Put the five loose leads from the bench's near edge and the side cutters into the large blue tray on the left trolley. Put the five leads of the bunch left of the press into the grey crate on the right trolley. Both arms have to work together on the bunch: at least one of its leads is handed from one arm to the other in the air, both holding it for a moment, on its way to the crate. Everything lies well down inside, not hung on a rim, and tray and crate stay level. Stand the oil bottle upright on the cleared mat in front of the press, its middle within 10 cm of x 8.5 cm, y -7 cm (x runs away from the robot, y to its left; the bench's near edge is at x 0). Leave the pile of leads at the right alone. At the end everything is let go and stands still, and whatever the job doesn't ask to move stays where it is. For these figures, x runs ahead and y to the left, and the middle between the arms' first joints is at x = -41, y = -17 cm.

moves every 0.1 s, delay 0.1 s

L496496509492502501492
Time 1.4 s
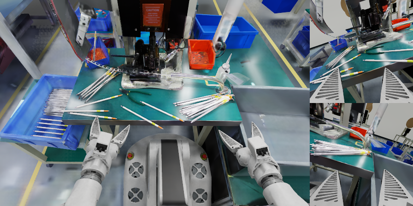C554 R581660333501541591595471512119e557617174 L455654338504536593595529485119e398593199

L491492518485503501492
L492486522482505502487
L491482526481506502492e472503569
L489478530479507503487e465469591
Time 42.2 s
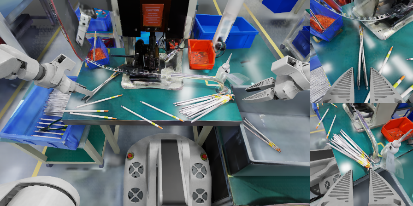C554 R593641360458584533545488588046e644595256 L419658382531587539580499440045e393551270

L503504503
L502502504
L502502504
L502502505
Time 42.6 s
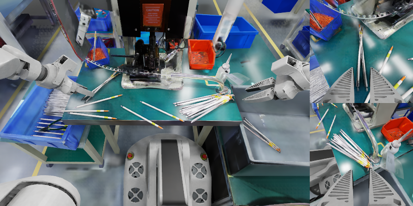C554 R593641360458584533545488588046e644595256 L420660382531587539580499439045e394551272

L502503505
L502502504
L502502504
L503502504
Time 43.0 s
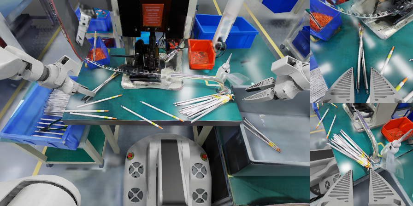C554 R593641360458584533545488588046e644595256 L420661383531587539580499439045e394550273

L503503505501501500500
L502502504
L501502503
L500502502
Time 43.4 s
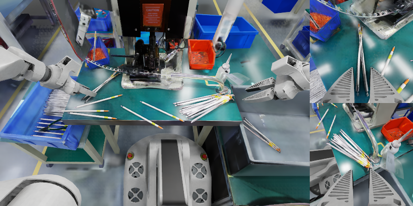C554 R593641360458584533545488588046e644595256 L421662384531587539579499439045e395550274

L500502503
L500502503
L501502502
L501502502
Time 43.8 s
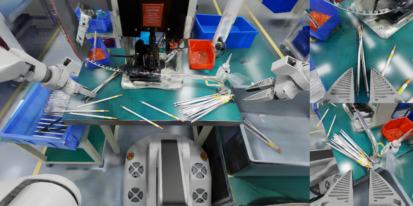C554 R593641360458584533545488588046e644595256 L421664384531587539579499439045e395551275

L501503502
L501503502
L500500500
L500500500
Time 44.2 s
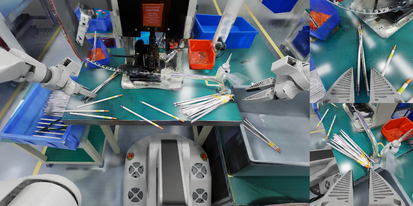C554 R593641360458584533545488588046e644595256 L421664384531587539579500439045e395551274

hold
hold
hold
hold
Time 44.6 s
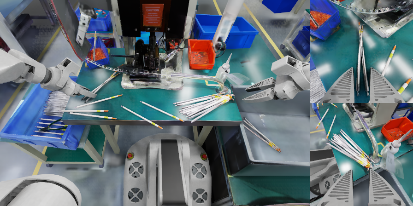C554 R594641360458584533545488588046e644595256 L421664384531587539579499439045e394551274

L501499500500500501460
L500499500500500501460
L499500500499500500475
L499500500499500500489
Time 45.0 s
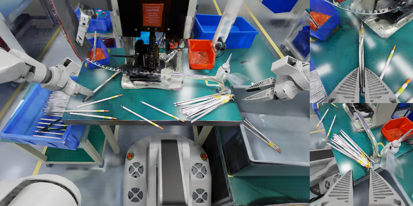C554 R594641360458584533545488588046e644595256 L421664383531587539579500439012e394551274

L500500501500500500490
L501500501500500500490
hold
hold
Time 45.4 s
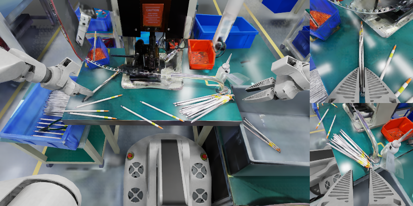C554 R594641360458584533545488588046e644595256 L421664384530587539579500439012e395551274

L499494498
L497489496
L494481493
L492475491
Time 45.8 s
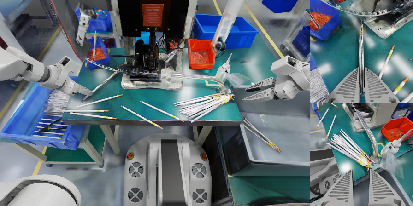C554 R594641360458584533545488588046e644595256 L420661382531587538579499439012e394551273

L495481496
L498491500
hold
hold
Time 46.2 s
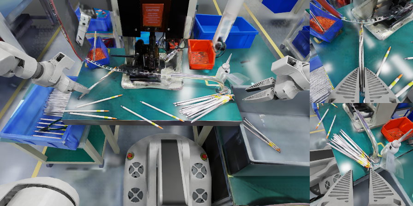C554 R594641360458584533545488588046e644595256 L419656381531587539579499439012e393551269

hold
hold
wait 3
R486499501500498500500 L490498491500505500490
R472499501500496500500 L481497482501511500490
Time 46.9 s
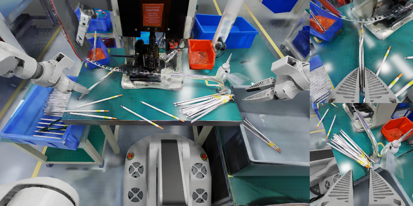C554 R593642359457585532545489589046e644595257 L418656379531587538578499437012e393551268

R465488506502496500500 L477491483502514499490
R466483509503496500500 L478487484503515498490
R466479511504495500500 L483489485503516499490
R466478511505495500500e491513531 L490486489503518499490
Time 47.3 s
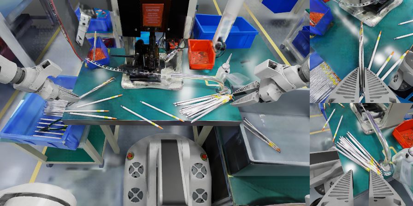C554 R581645358456586527540492591046e643595262 L410657370537588530566498425012e391556264

R464481509504495501500e488516532 L501491491502520500490
R461492503501495501500 L509498491500520501490
R462492504501495501500 L522501493499520500490
R462491504501495501500 L528503496499520500490
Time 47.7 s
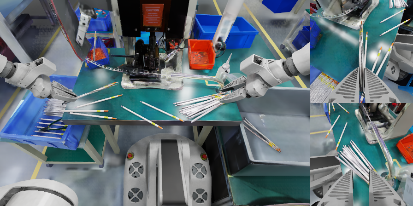C554 R566641360454585526533490594046e639600275 L411651367546586521541501409012e393552269

R463493503501495501500e489497526 L533503497499518501490
R463493502501495501500e489494524 L535502498499517501490
R466491504501496500500 L538498500500515500490
R465493503501495500500 L537499499501512500490
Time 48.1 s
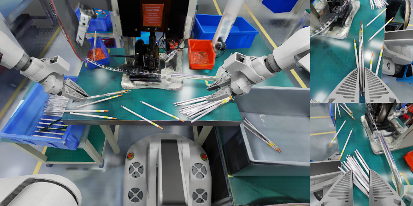C554 R552640361452585522527490596046e634601285 L424651366549587509517500402012e398547279

R464494502501495500500 L538498500501509500490
R463496501500495501500 L539495501502508500490
R463496501500495501500e485490523 L538495501502505500490
R464497501500495500500e485487522 L537494501502503499490
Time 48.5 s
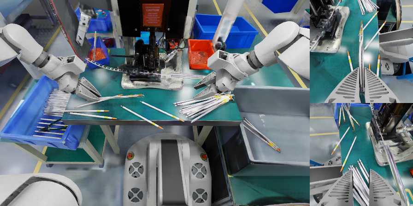C554 R538640361451585519521490597046e627602296 L439651365549587504505502400012e400544282

R467491505501496500500 L538493501502502499490
R465494503500496501500 L538493501502502500490
R464497503500496500500 L538493501502502500490
R465498503500495500500e480489520 L537493500502502500490
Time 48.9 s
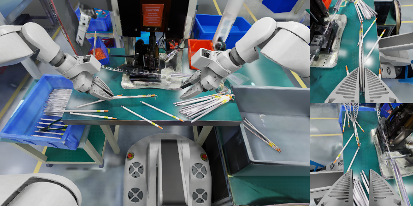C554 R526638362449585516515491598046e621599303 L451649365550587505502504400012e401542282

R464496503500495500500e481486518 L537494500502502500490
R465493504501496501500 L537494500
R478495502501497501500 L523497499501501500490e502499502
R481500500500497500500 L519499499e501501502
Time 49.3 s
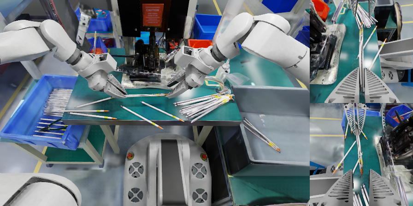C554 R512637363448585513509491599046e612595311 L467646365550587506500507400012e404538283

R479500501500497500500 L519500499501501500490
R477499501500497500500e487489509 L520499498
R486500501e495488505 L513499499
R489496503 L506500500
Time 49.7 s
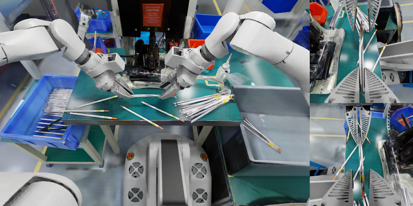C554 R504638362448585510505491599046e607593314 L473646365549587507498509400012e405538284

R489498502500499501500 L503500500
R489501500499498500500 L502500500
R491501499 L502499501
R492499500
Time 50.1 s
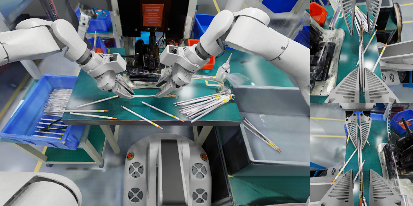C554 R501637363448585510504491600046e605592316 L474646365549587507498508400012e405537284

R494500501e501490501
R495501502500499500500e502489501
R495497504
R495499502
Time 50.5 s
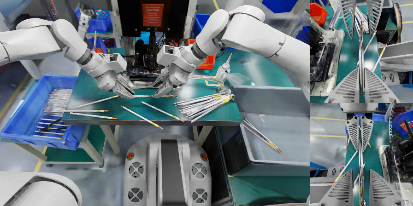C554 R498637363448585509502491600046e604589317 L474646365550587506498508400012e405537285

R496501501
R498501501
Re503494500
Re503494499
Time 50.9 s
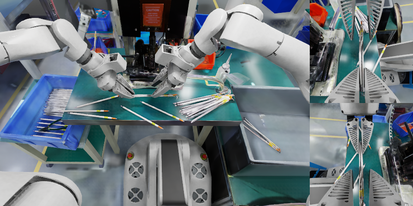C554 R497637363448585508502492600046e603588317 L474646365550587507499508400012e405537285

R500498503
hold
hold
hold
